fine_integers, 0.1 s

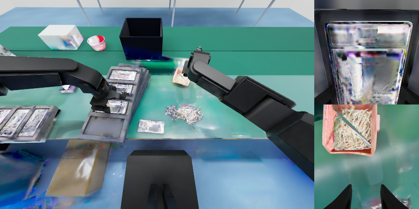R 636 -166 166, 39 -12 -91, -30 -95 -1, 34. L 457 251 149, -1 -1 -100, -100 9 1, 76. Base. Camera 217 23 573, 49 0 -87, 0 -100 0
63585,-16589,16647,29822,-4593,6424,3368,45669,25118,14920,21181,-23075,2,7627,0,0,0

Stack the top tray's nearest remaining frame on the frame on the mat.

63592,-16571,16646,29810,-4590,6430,3428,45669,25118,14920,21163,-23081,19,6494,0,-1,5
